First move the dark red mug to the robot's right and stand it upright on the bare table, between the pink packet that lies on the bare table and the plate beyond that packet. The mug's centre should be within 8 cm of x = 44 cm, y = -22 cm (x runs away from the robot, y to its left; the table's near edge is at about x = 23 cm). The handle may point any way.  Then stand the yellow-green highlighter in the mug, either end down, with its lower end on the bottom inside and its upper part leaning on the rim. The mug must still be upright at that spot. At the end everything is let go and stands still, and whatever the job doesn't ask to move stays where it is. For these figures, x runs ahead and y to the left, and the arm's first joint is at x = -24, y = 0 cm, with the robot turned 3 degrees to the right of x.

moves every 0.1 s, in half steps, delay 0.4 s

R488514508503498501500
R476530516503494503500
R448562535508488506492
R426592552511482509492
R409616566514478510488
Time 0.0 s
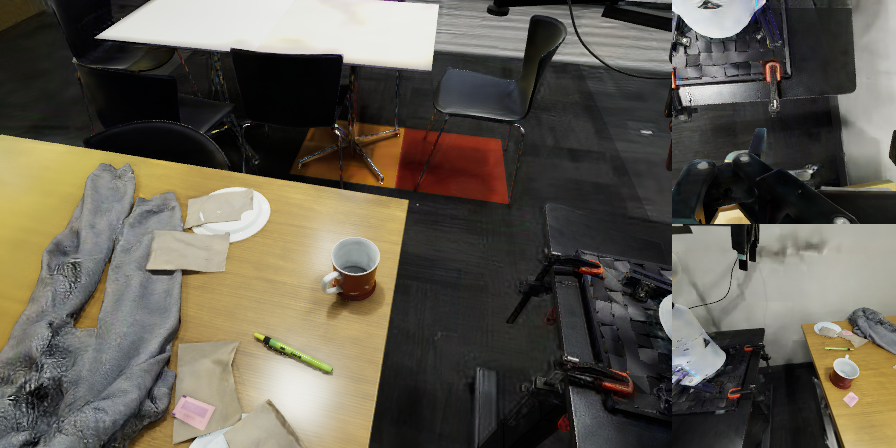C546 R579556315525594477465487407088e680474317

R400630571516474510495
R396634576515472508490
R394636577515472508494
R393634579515472508488
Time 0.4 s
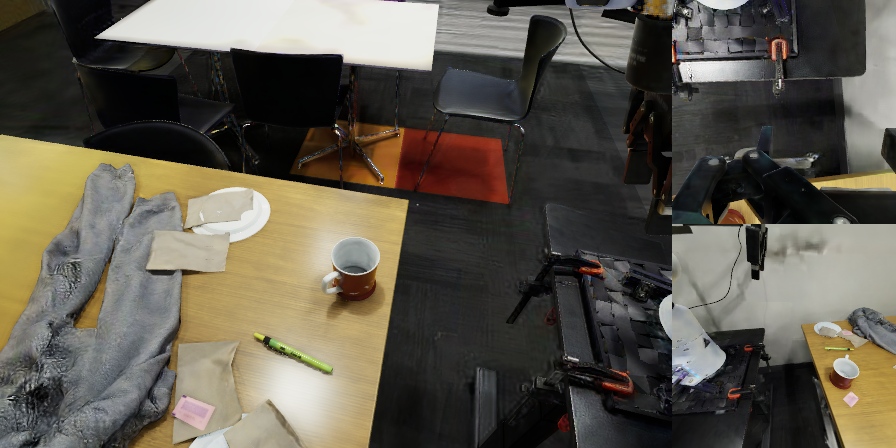C546 R571564319520596481469488406079e673471318

R389632580516474510494
R384630580516474510488
R382630580516472510494
R382632578516472510489
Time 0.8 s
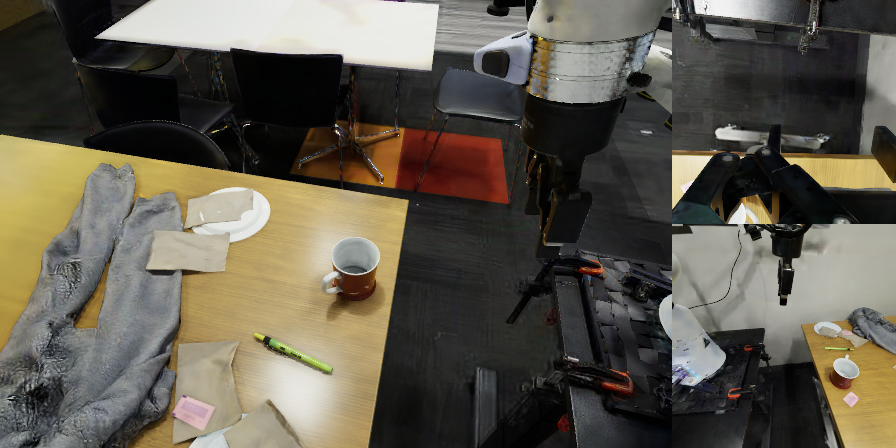C546 R559580327516598490480493402068e657466320

R380634579516472510494
R384632578514474510489
R387628575514476510494
R400614569511478509491
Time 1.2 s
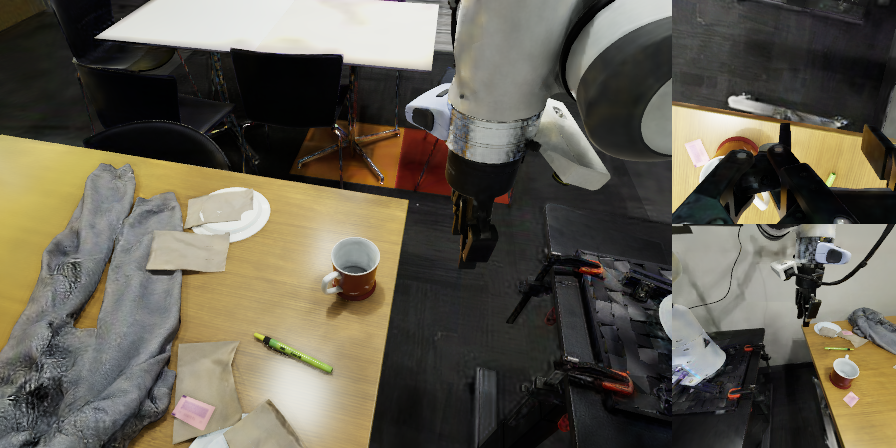C546 R542601339509600501494501400055e630466325

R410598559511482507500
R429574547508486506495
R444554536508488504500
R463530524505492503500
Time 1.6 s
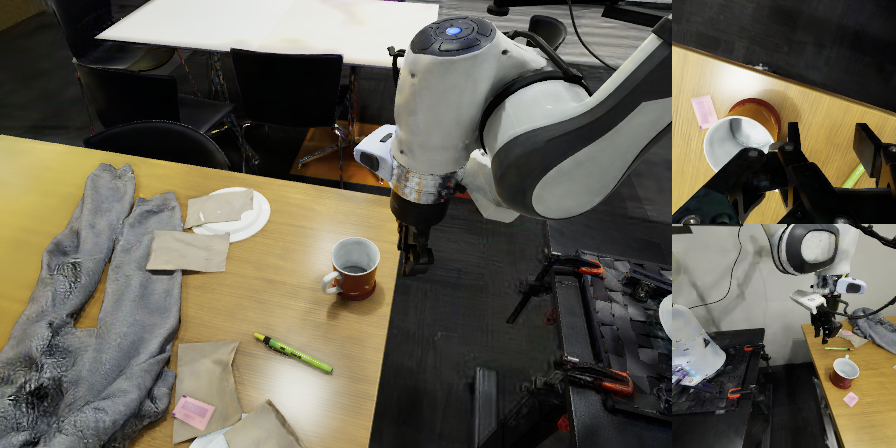C546 R526620349502600509506509401044e608473331

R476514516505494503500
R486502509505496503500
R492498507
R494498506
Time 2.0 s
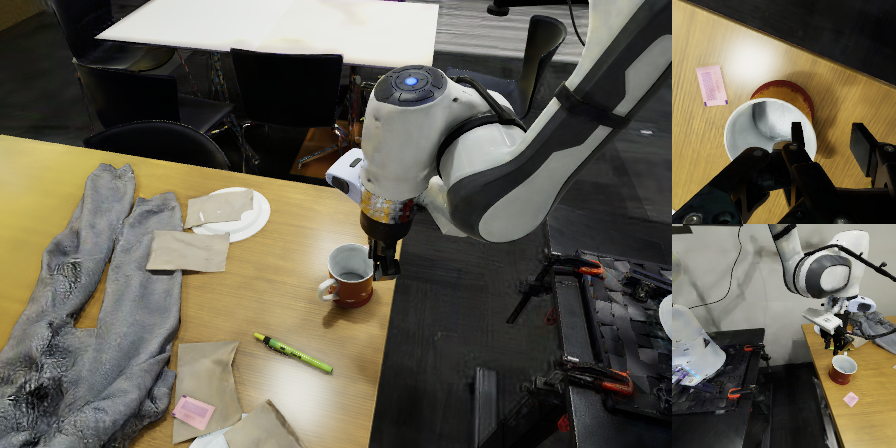C546 R517631355499599512512512401039e594481335

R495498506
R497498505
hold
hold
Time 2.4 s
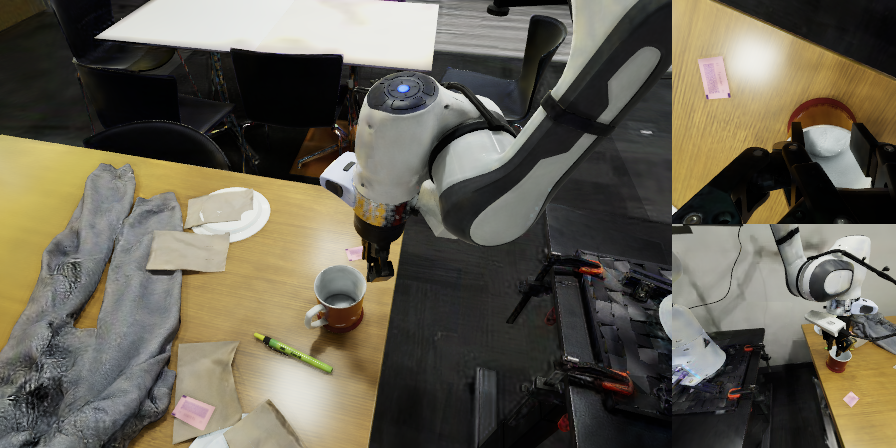C546 R516632356499599513514513402039e592482335

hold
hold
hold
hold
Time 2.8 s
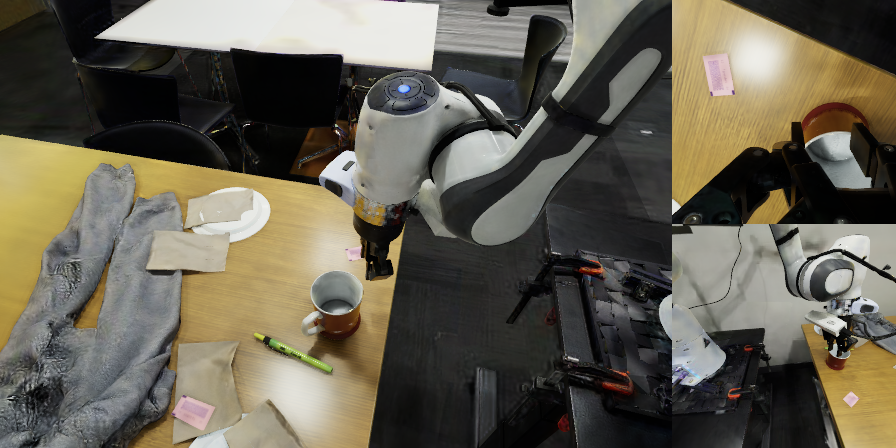C546 R515632356498599514514514402039e592482335

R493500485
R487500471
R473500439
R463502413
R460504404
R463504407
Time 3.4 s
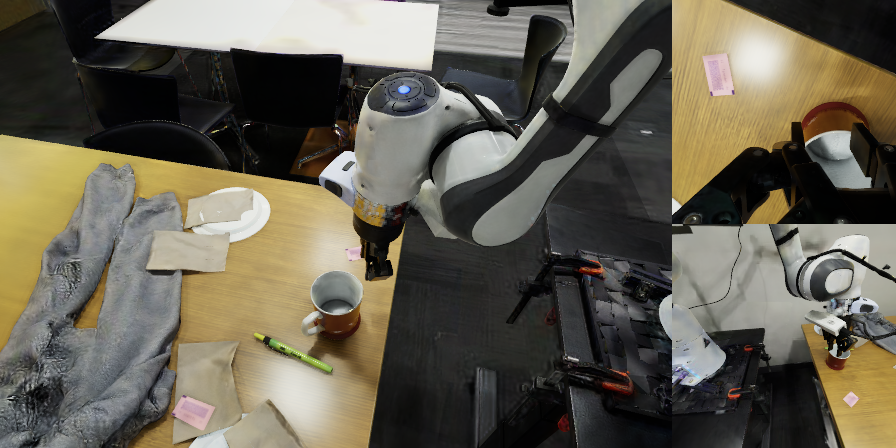C546 R515632356498599514514514402039e592482334

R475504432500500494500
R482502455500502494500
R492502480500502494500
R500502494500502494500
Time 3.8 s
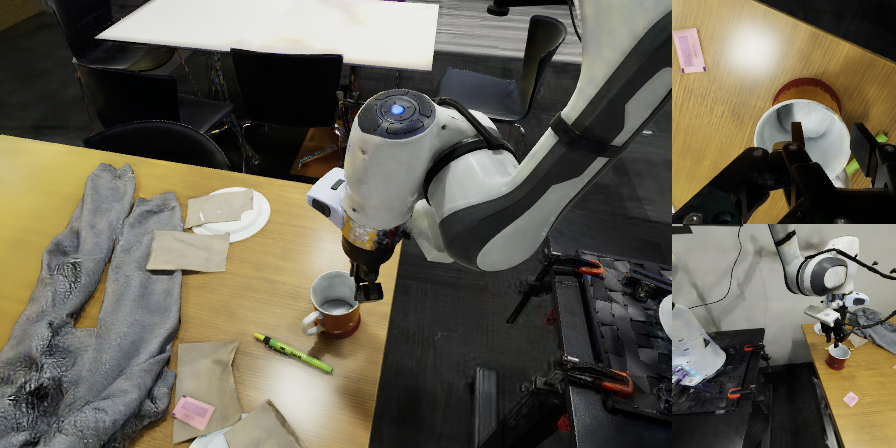C546 R509632344495599514514515402039e590483330

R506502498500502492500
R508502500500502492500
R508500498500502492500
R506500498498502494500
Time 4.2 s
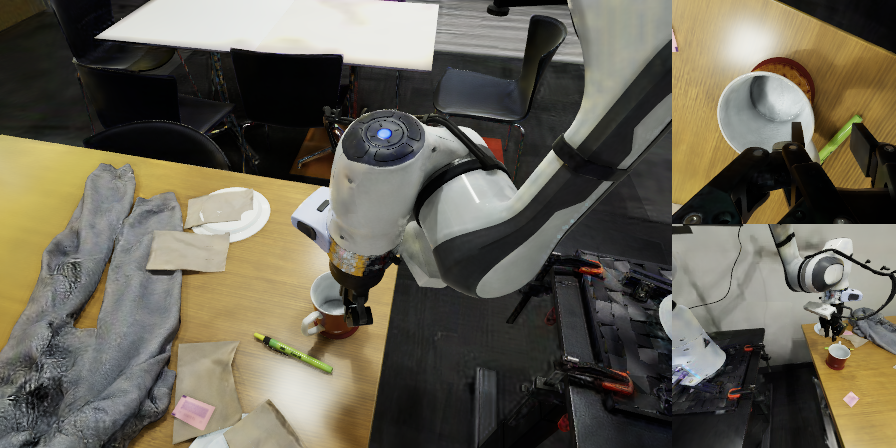C546 R506632336495599514514515402039e589484327

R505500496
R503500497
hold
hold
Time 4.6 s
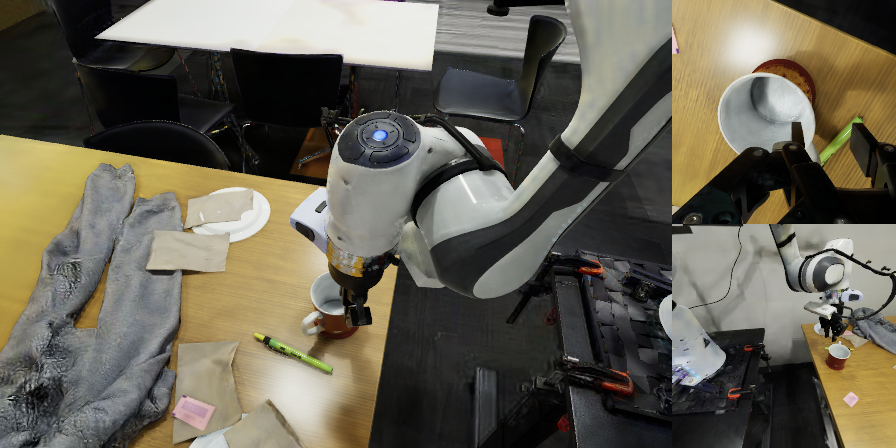C546 R506632337496599515514515402039e588485327

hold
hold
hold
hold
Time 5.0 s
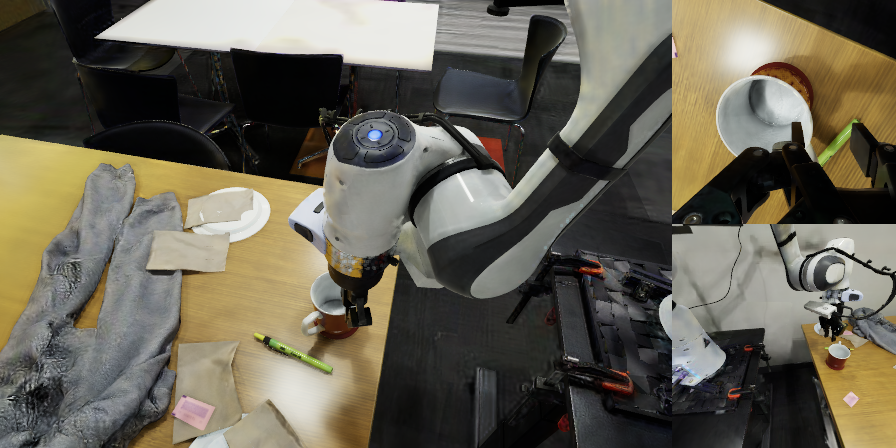C546 R506632336498599514514514402039e588485328

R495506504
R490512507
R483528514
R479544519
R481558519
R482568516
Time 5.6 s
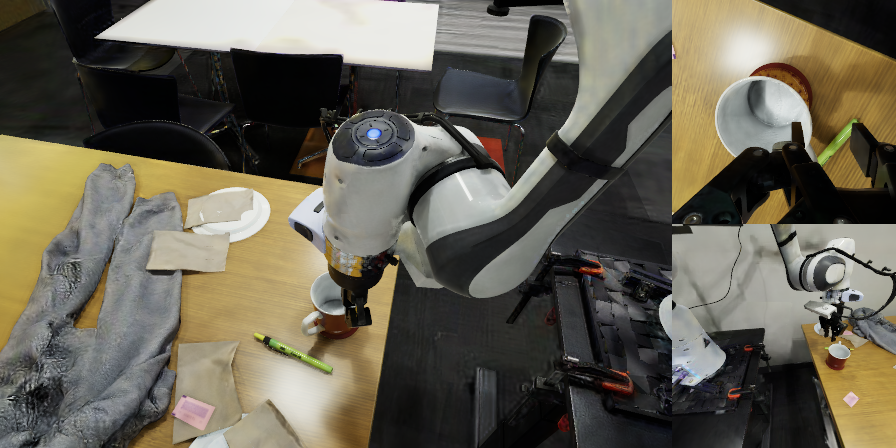C546 R506632336498599514513514402039e588485328

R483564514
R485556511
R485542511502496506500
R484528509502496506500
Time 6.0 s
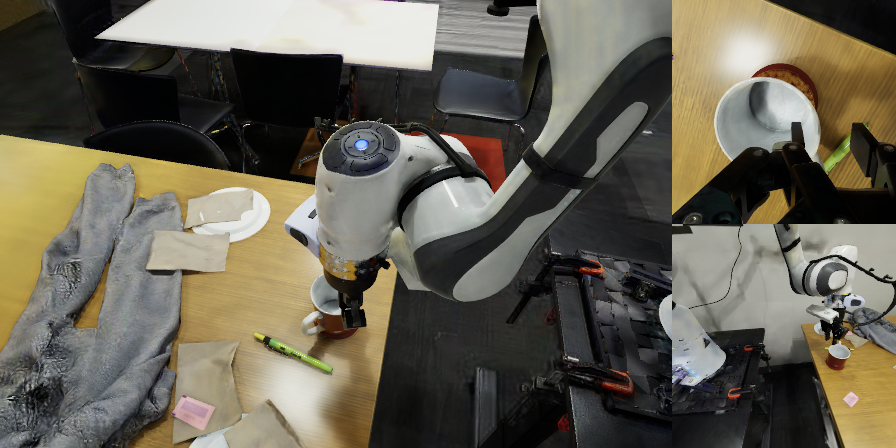C546 R505638338500599513513513402039e585488329

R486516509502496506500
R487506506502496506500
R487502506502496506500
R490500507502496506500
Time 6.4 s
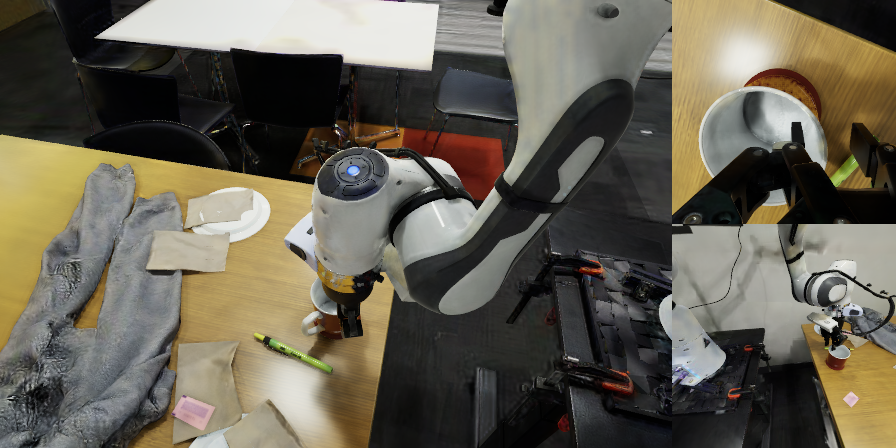C546 R505646339501599513513513402039e580493329

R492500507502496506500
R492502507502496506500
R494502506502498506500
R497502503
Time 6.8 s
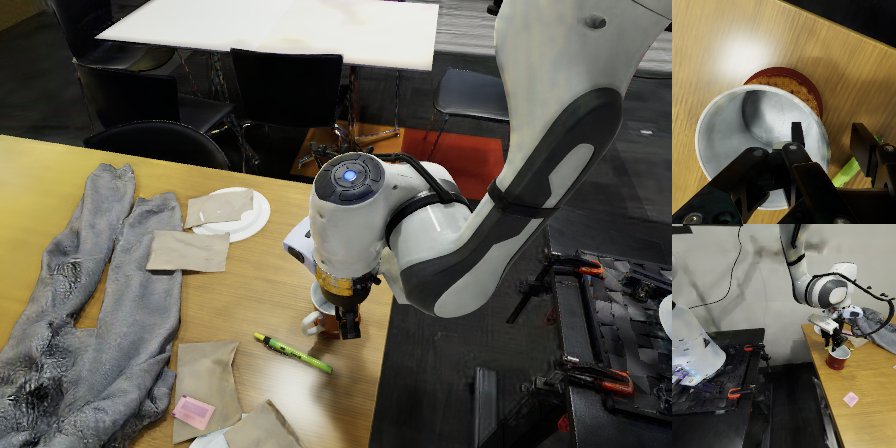C546 R504647339501599513513512402039e579495330

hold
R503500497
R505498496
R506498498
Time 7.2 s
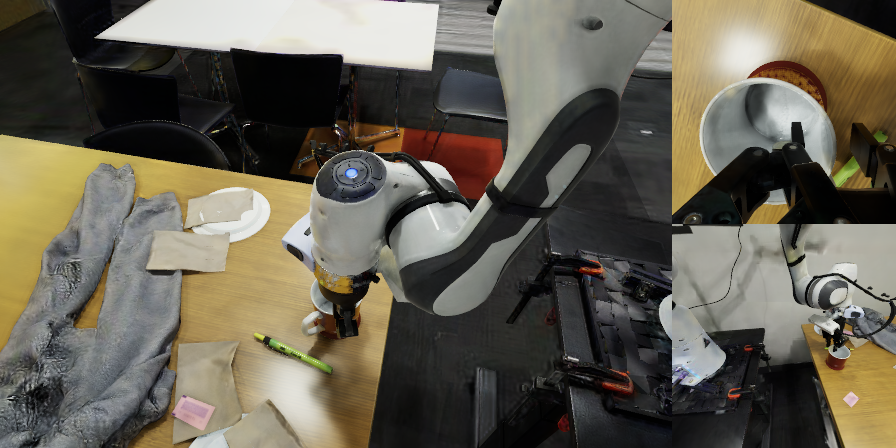C546 R503647340499599513513513402039e579495330

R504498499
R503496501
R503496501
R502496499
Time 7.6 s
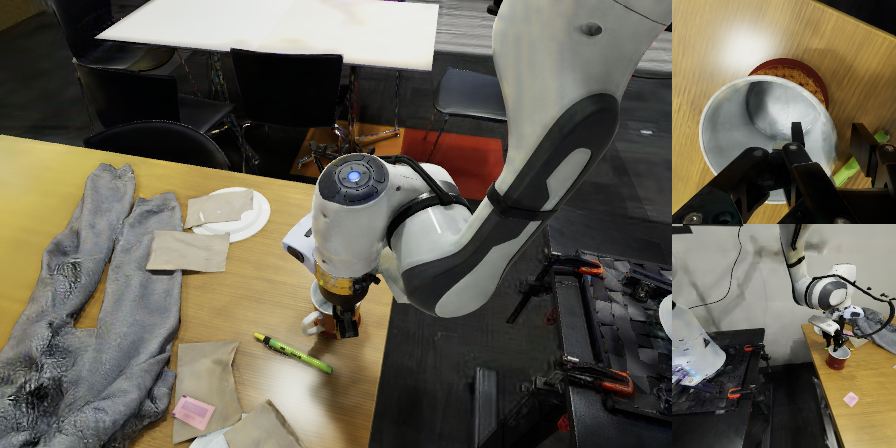C546 R503647340498599513515513402039e578495329

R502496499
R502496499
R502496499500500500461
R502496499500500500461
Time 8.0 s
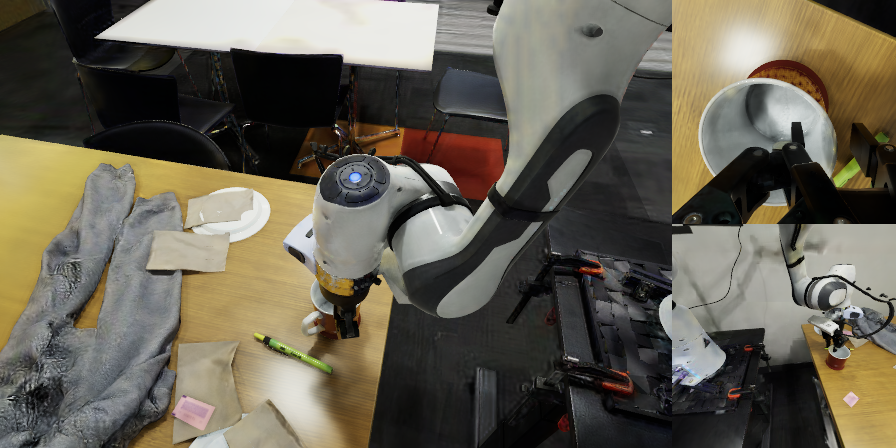C546 R503647340498599513514514402039e578495329

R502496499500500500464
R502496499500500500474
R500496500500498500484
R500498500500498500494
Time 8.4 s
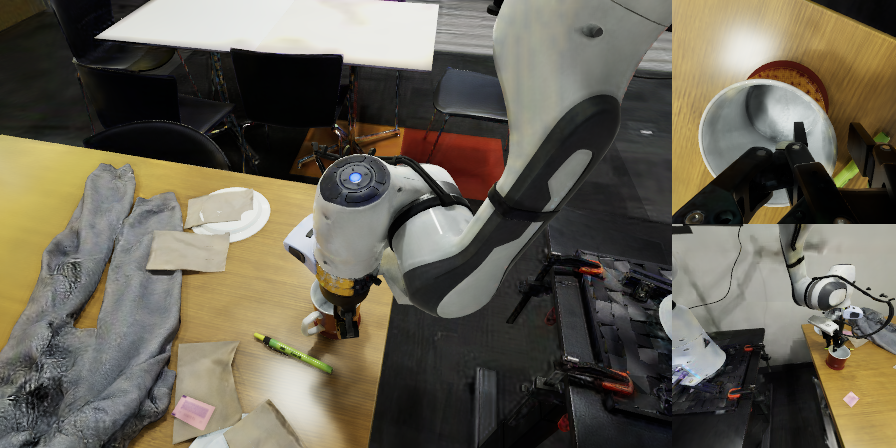C546 R503648340498599514514514402031e578495329

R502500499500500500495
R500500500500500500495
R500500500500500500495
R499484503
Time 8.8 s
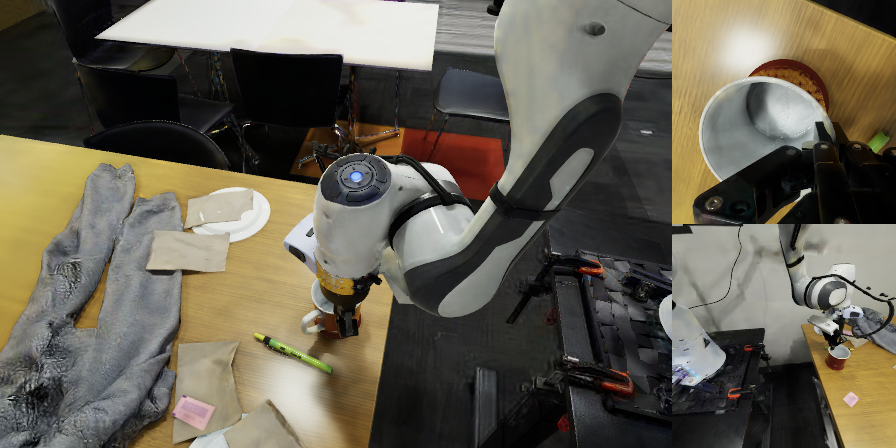C546 R503647340498599514514514402006e578495329

R498470507
R492442536
R484416564
R478424611
R475442644
R470468660498498494495
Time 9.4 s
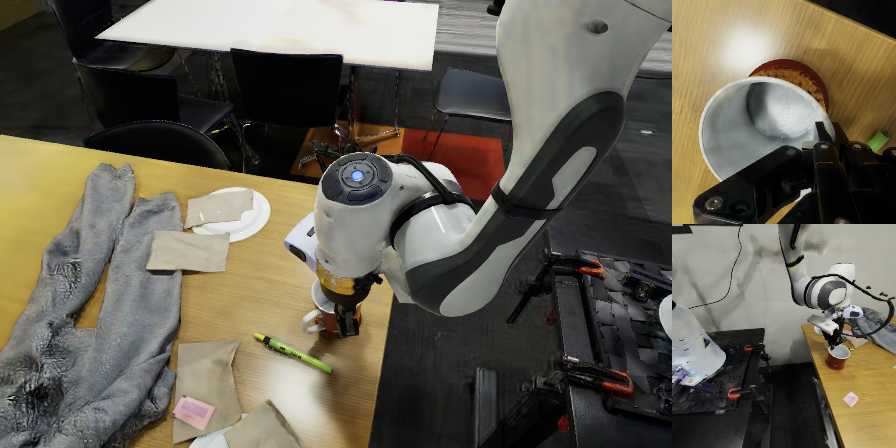C546 R503646340497599514514514402006e579494330

R463488664496498495495
R455502658494498495495
R445512655494498495495
R444526643494498495495
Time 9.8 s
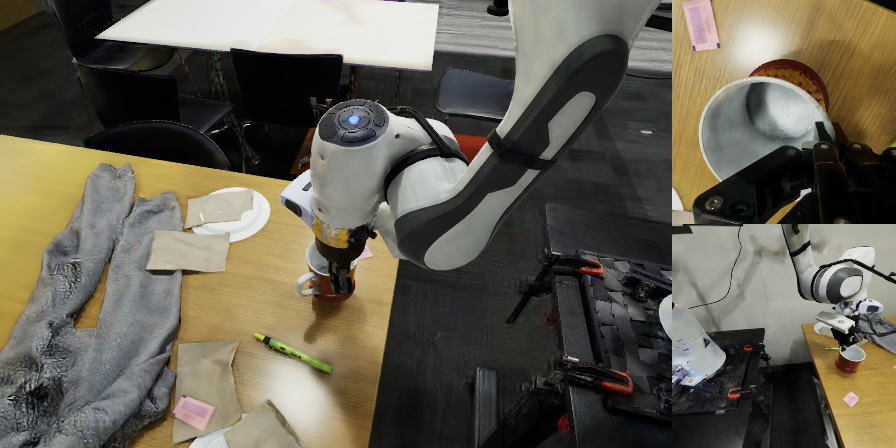C546 R501637352496599515513516402006e583490333

R443538635494498495495
R446546611492498496495
R451550591492498496495
R457546564492496496495
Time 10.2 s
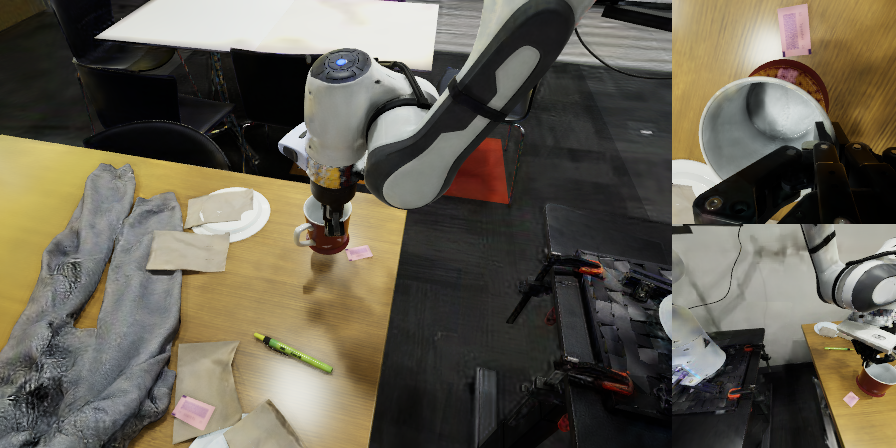C546 R498634381496599517513517402006e583493345

R463538543493496498495
R469528522491498499495
R476518510491498499495
R480512502491498499495
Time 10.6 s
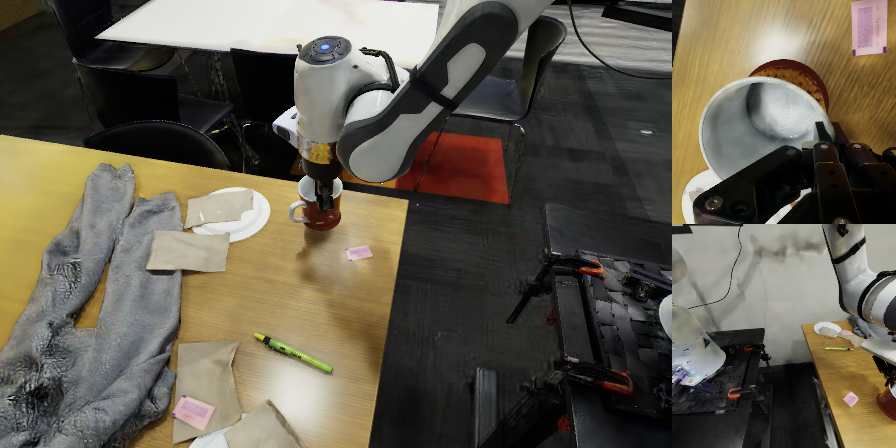C546 R494638399497598517513517402006e580501352

R484508501493498498495
R485508500493498498495
R487510500492498496495
R488510502493498498495
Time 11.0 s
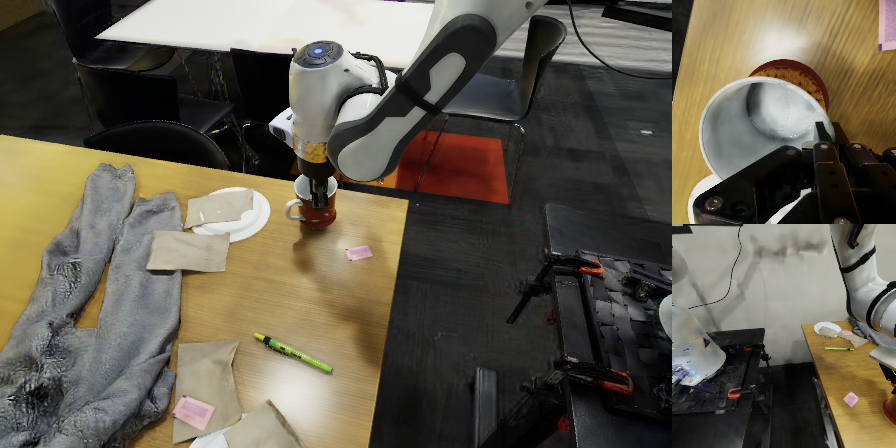C546 R491641403497599517513517402006e578505355

R489508504
R493506504
R497502503
hold
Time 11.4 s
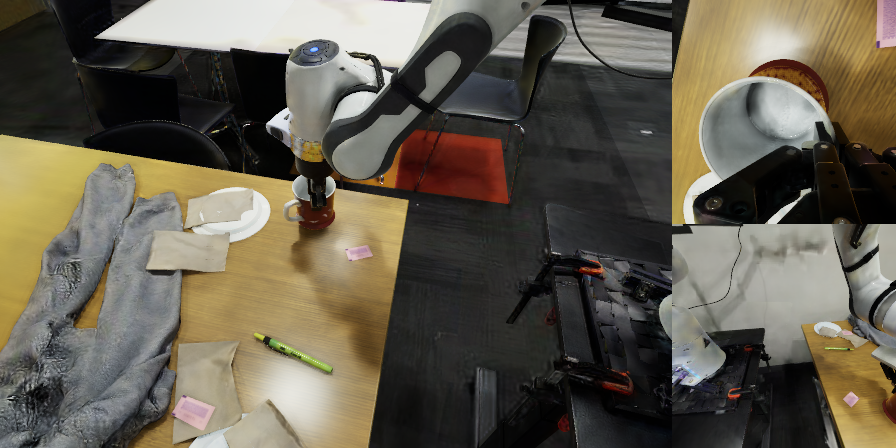C546 R491641402498599515514516402006e578506355

R501498497
R503496497
R503496497
R504496499
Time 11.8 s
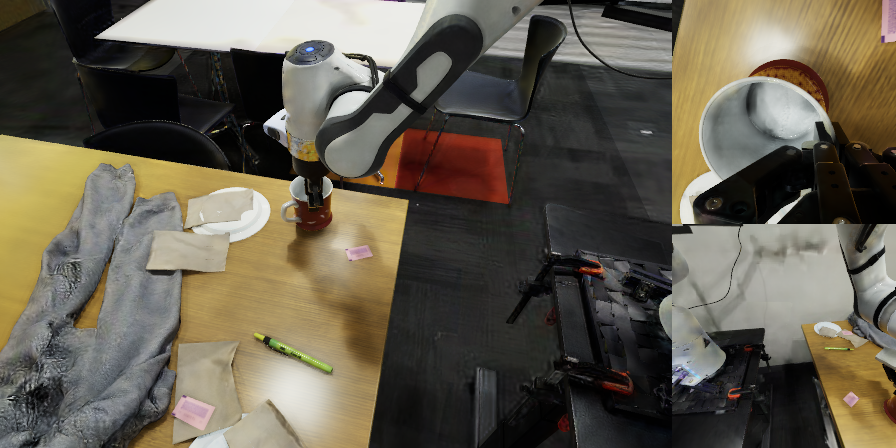C546 R489642403498599513514513402006e577508357

R504496499
R504496499
R504498499
R504496499
R504500499
R504504499
R504512499
R504522499
R504526499
R502530499
R498528501
R496524501
R493520504
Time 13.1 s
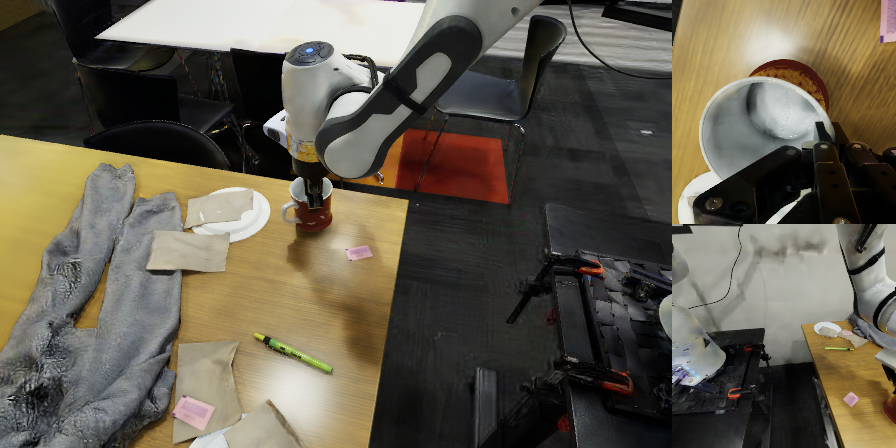C546 R489643403498599513515513402005e577508357

R491518505
R489514505
R487514506
R487512506
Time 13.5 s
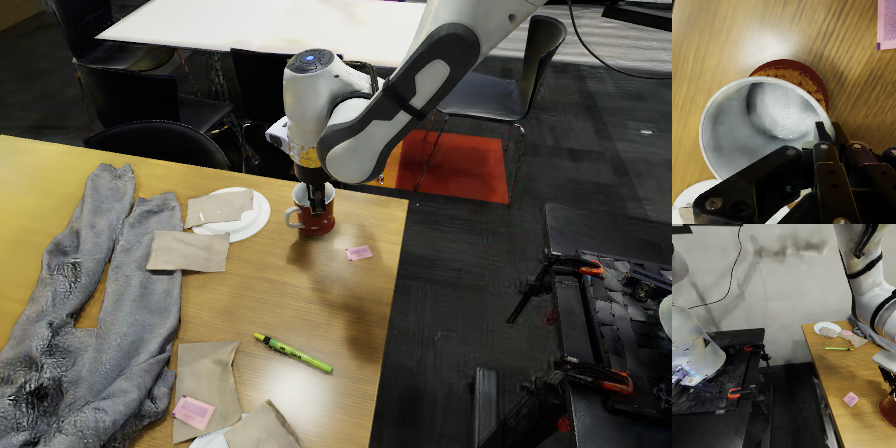C546 R491645402500599512515512402005e577509357

R487512506
R487512506
R487510506
R490508507
R494504506
R497502503
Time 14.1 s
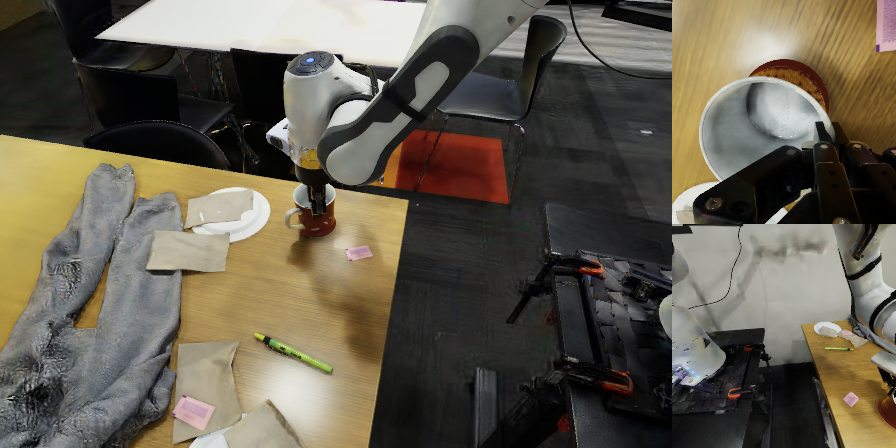C546 R491646402500599512515512402005e577510357

hold
hold
hold
hold
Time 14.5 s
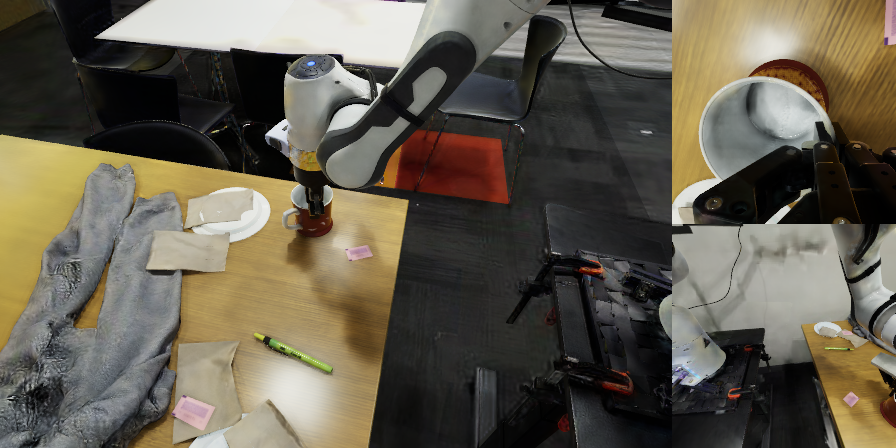C546 R489647403498599513515513402006e576511357

hold
R502500499500502500534
R502500499500500500534
R502500499500500500531
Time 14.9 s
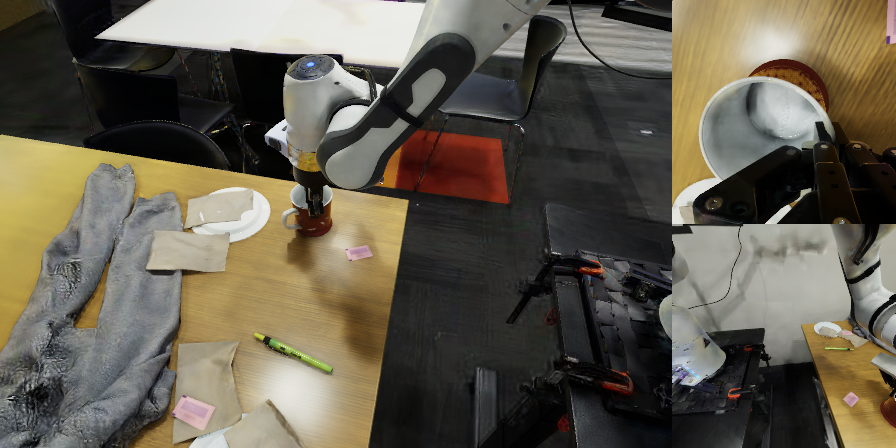C546 R489647403498599513515513402006e576511357

R504500499499500498521
R504486499499500498512
R504472499
R505432496
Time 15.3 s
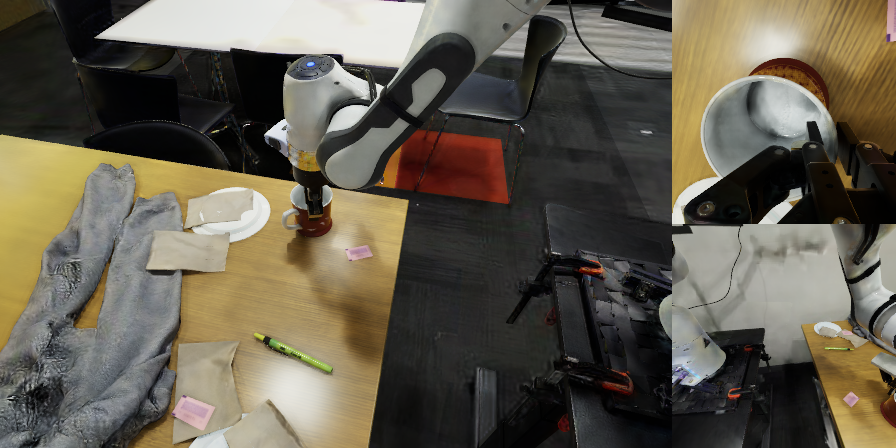C546 R489647403498599513514514402022e576511357

R508394493
R515388447498510501500
R525396398495520504500
R535438349492528507500
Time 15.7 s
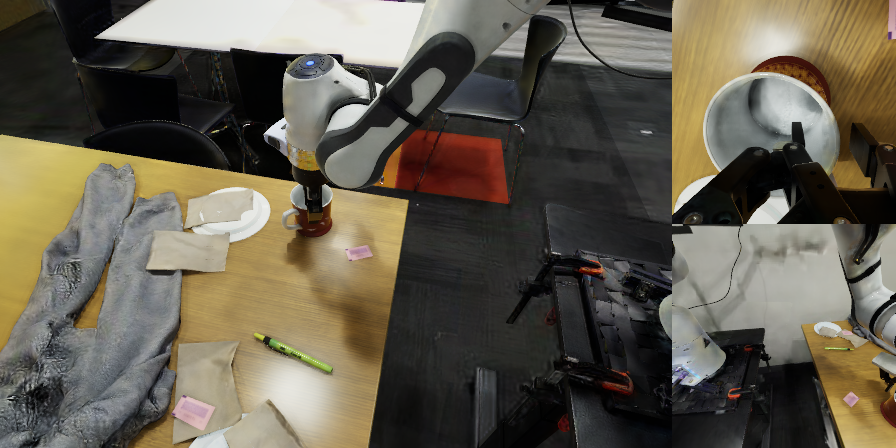C546 R488647403497599514514514402039e576511357

R541474322488530510500
R541508320489534512500
R544530330490536516500
R541544341492538515500
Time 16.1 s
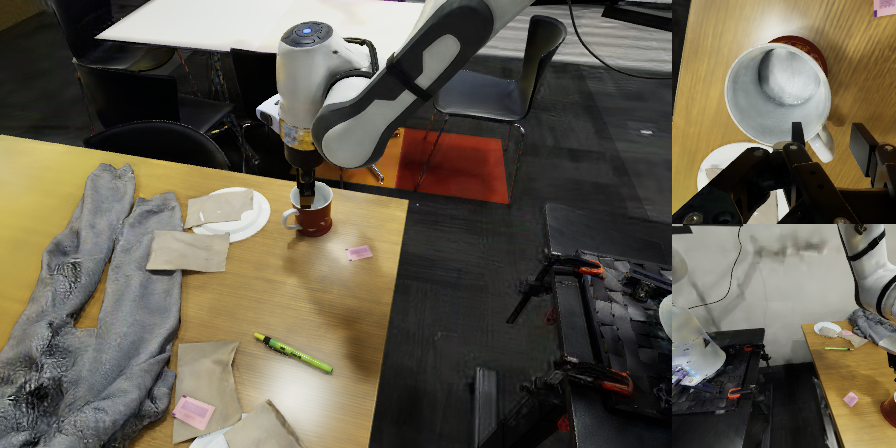C546 R485633399494599515508516402039e579503353

R539550348492536515500
R534552351492536515500
R528554355492536515500
R523554365492534515500
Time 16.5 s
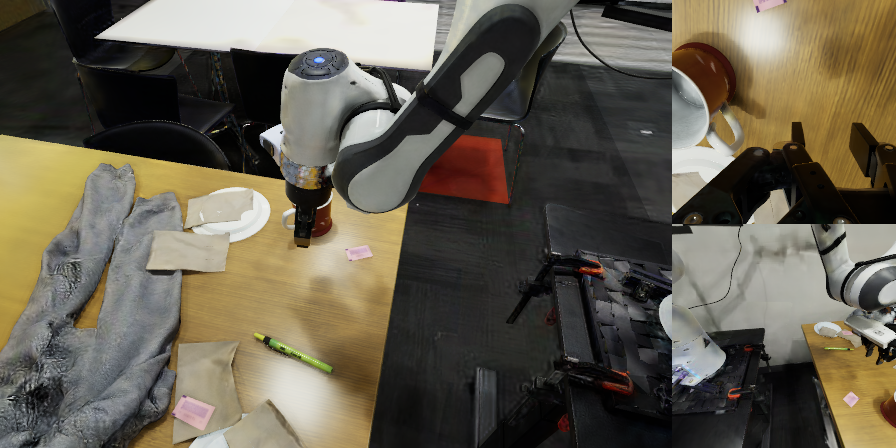C546 R486635372489599512491511401039e580497342

R520556375494532514500
R516552397495528512500
R514546416497524509500
R511534442498518507500
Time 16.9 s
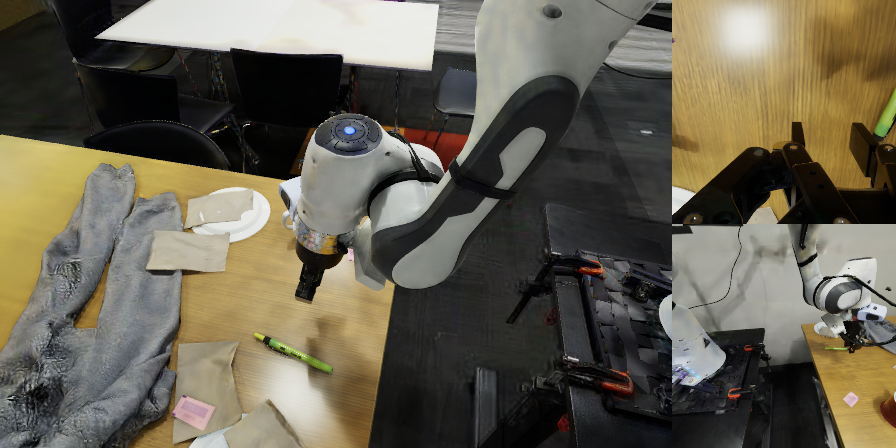C546 R489642351483598511475507403039e577497332

R510524464497514505500
R508514485499508503500
R508508498
R508504506
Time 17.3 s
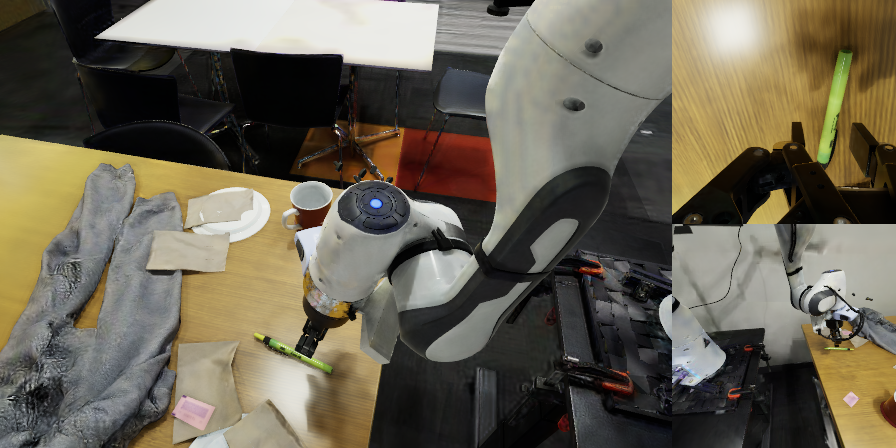C546 R491650331478597511460501408039e574501318

R510504505
R509504501
R508504500
R508504498
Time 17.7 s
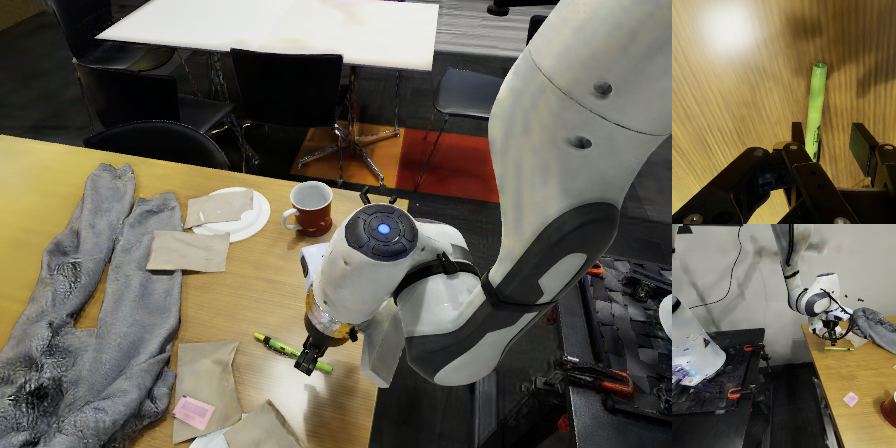C546 R491652327476596511457500410039e573503314

R506502498
R503500497
hold
hold
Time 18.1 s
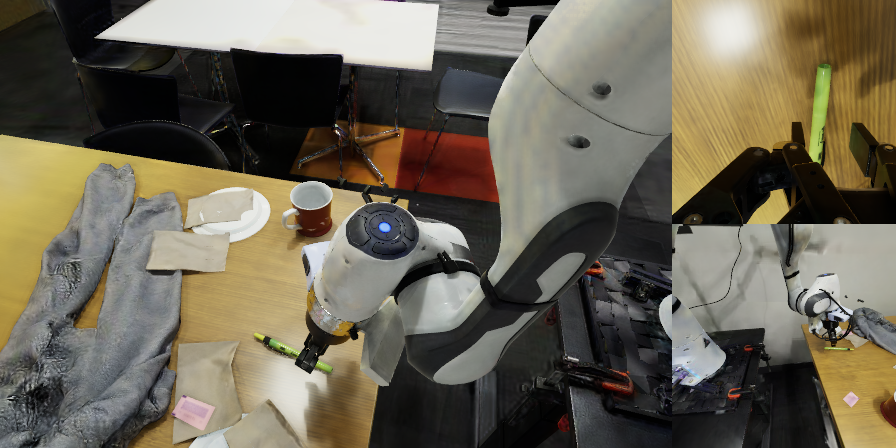C546 R491652328477597512456500410039e573503314

hold
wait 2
R500506500
R498514501
R498530501
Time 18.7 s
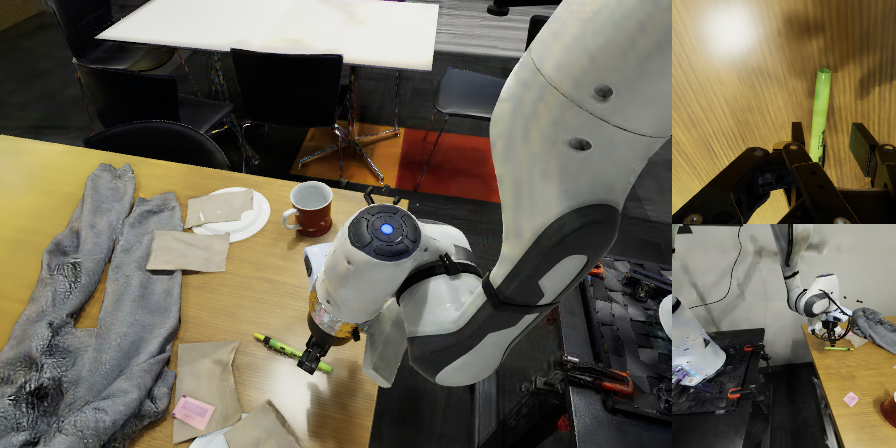C546 R492653328477597512456500410039e573503314

R497544499
R493552498
R489554499
R485544498
